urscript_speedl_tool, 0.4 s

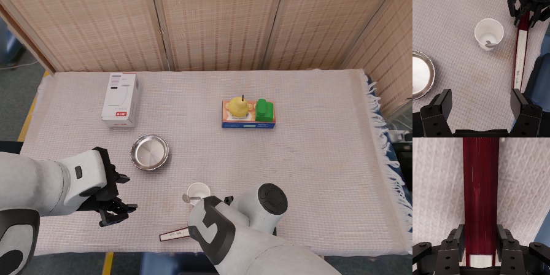R 50 840 77, -24 97 -6, 22 0 -97, 30. L -195 573 117, 35 93 14, 38 0 -93, 60. Camera 873, -2 91 41, 100 2 0

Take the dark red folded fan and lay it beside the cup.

speedl(in_tool([0.000, -0.001, -0.001, 0.00, 0.00, 0.00]), a=5) # right
rq_move(254) # right
speedl(in_tool([0.000, 0.000, 0.000, 0.00, 0.00, 0.01]), a=5) # left
rq_move(74) # left
